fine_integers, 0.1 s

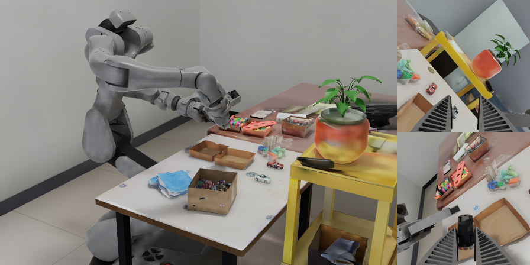R 440 8 197, -11 80 -60, 72 -35 -60, 29. L 417 104 176, 95 -28 -11, -9 -63 77, 45. Camera 965 -1730 818, -32 88 -34, 94 34 0
44007,771,19691,-20217,-9347,-3219,2868,41742,10373,17563,18304,5687,14219,4496

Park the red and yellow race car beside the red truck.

44047,2610,19752,-19501,-7670,-3451,2120,40507,11336,18566,16837,6637,14054,4644
